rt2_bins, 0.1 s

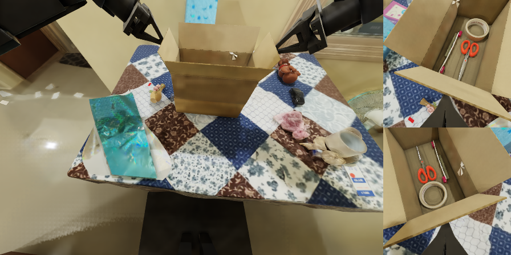R 573 -211 250, 29 57 -77, 88 -47 -2, 0. L 617 116 252, 16 -63 -76, -97 -26 1, 0. Base. Camera 218 25 435, 50 0 -87, 0 -100 1

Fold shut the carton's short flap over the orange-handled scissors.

0 129 136 129 127 128 129 255 128 121 130 128 128 128 255 128 128 128
